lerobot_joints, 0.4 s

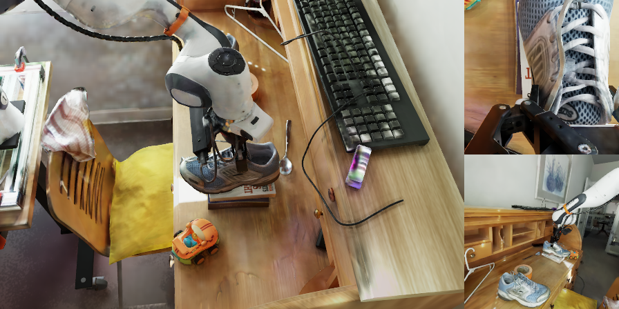R joints -10 39 -13 -90 14 134 -29, 677 -250 268, 10 0 -100, 1 100 1, 74. Camera 582 -834 1171, 7 55 -83, 99 -12 0
{"j1.pos": -10.2, "j2.pos": 38.8, "j3.pos": -12.8, "j4.pos": -90.4, "j5.pos": 14.5, "j6.pos": 134.3, "j7.pos": -29.2, "grip.pos": 83}

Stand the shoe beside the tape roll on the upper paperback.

{"j1.pos": -10.3, "j2.pos": 38.2, "j3.pos": -12.9, "j4.pos": -91.3, "j5.pos": 14.5, "j6.pos": 135.5, "j7.pos": -29.5, "grip.pos": 38}
